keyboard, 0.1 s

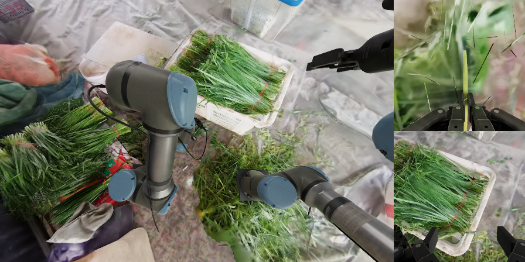R 372 313 286, 0 86 50, 100 2 -5, 87. L -62 928 232, 0 100 0, 66 0 -75, 8. Camera 942, -1 96 28, 100 2 0

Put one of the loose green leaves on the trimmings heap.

L> r5 x1
